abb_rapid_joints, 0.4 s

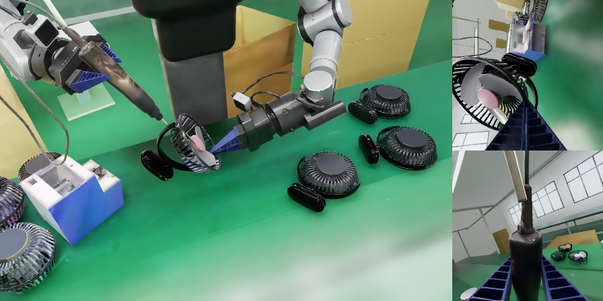R joints 37 -64 -5 -132 -35 -36 -53, 341 -239 394, 80 50 32, 59 -72 -36, 37. L joints -27 30 -38 -79 120 51 -95, 327 -72 123, -1 -98 -21, -23 21 -95, 4. Camera 933 -214 700, -70 20 -68, 33 94 -6
T_ROB_R: MoveAbsJ [36.7,-64.1,-4.5,-132.5,-35.3,-35.9,-52.6], vmax, fine, tool0;
T_ROB_R: g_MoveTo 36.8;
T_ROB_L: MoveAbsJ [-27.2,30.2,-37.7,-79.5,120.1,51.0,-94.9], vmax, fine, tool0;
T_ROB_L: g_MoveTo 3.5;

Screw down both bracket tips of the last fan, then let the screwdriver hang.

T_ROB_R: MoveAbsJ [54.8,-61.8,-19.9,-138.8,-36.6,-34.5,-53.1], vmax, fine, tool0;
T_ROB_R: g_MoveTo 0.0;
T_ROB_L: MoveAbsJ [-38.5,35.9,-42.5,-79.9,113.0,55.7,-99.8], vmax, fine, tool0;
T_ROB_L: g_MoveTo 0.0;
